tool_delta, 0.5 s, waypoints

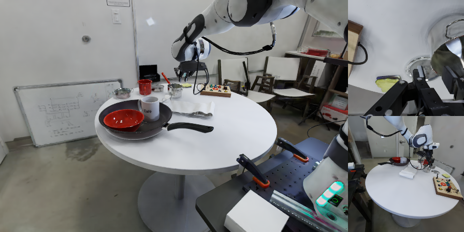R 64 315 1072, -10 91 40, -96 2 -28, 32. Camera 417, 1 47 88, 100 -3 0

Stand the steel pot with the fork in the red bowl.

R513503541499497500497
